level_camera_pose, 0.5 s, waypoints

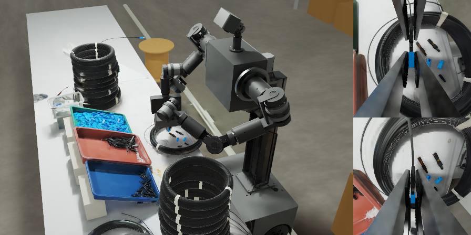R -54 1189 1684, 2 99 -11, 98 0 18, 8. L -43 1185 1631, -10 85 52, 98 1 18, 8. Camera 1274, 0 56 83, 100 0 0
R487797671502599489598500518008 L489796658490585552598501518008

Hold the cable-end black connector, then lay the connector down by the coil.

R487797670502599488598500518000 L489796659490584553598500519000
